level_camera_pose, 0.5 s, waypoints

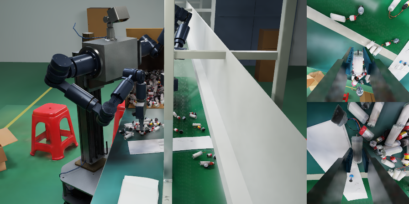R -67 767 1682, 0 100 1, 9 -1 100, 18. L 97 693 1931, 0 100 1, 40 1 -92, 19. Camera 842, 0 34 94, 100 0 0
R483692671500600501509499600018 L524673733500600501540501408019

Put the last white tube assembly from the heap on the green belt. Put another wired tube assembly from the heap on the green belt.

R483691670500600501508499600010 L526671732501600501541500409009
